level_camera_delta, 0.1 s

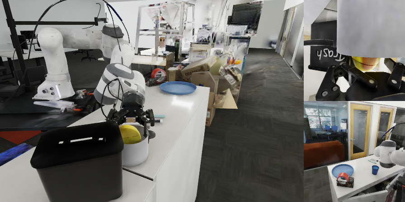R -68 300 464, 1 24 -97, 100 1 1, 84. Camera 409, 0 38 92, 100 0 0

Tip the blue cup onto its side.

R500496500500500500499
